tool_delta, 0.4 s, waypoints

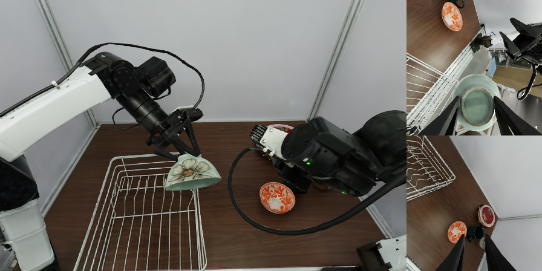R 170 332 341, -22 54 81, 53 -63 57, 31. L -35 326 331, 68 61 -40, 49 -79 -37, 54. Camera 657, -1 63 77, 100 1 0

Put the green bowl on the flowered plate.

R571525448470529480502 L576565466453504481459
